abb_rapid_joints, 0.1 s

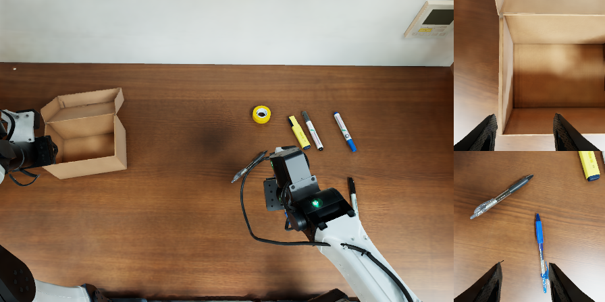R joints 22 70 48 -40 9 12, 284 -160 135, 49 5 -87, 13 -99 2, 39. L joints 29 94 70 -38 10 16, 366 420 138, 48 7 -87, 20 -98 4, 46. Camera 44 -31 835, 43 0 -90, 1 -100 1
T_ROB_R: MoveAbsJ [22.5,70.1,47.9,-39.7,8.7,12.0], vmax, fine, tool0;
T_ROB_R: g_MoveTo 39.0;
T_ROB_L: MoveAbsJ [28.7,94.4,69.8,-37.7,9.7,16.2], vmax, fine, tool0;
T_ROB_L: g_MoveTo 45.8;

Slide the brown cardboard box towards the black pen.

T_ROB_R: MoveAbsJ [23.3,72.9,52.6,-41.1,7.4,11.9], vmax, fine, tool0;
T_ROB_R: g_MoveTo 38.8;
T_ROB_L: MoveAbsJ [29.4,99.5,77.9,-41.4,8.4,17.9], vmax, fine, tool0;
T_ROB_L: g_MoveTo 45.4;
